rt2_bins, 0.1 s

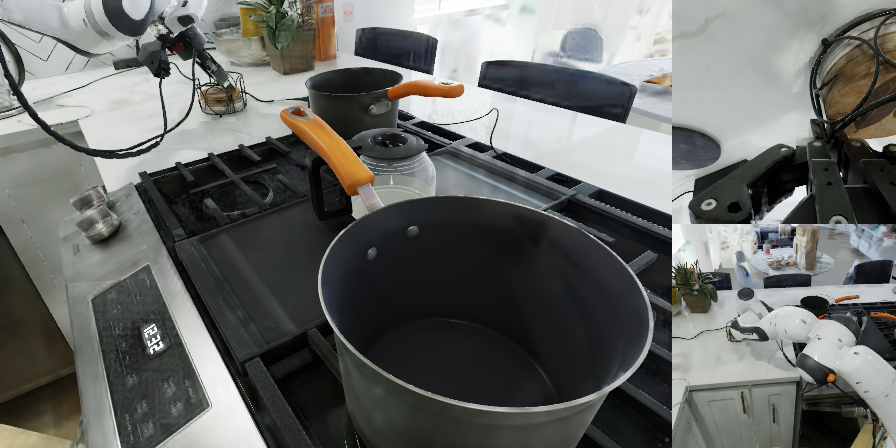R 859 -109 70, 45 -31 -84, 66 74 8, 4. Camera -58 -641 333, 80 25 -54, 26 -96 -5

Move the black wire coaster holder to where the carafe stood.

0 128 128 128 128 128 128 254
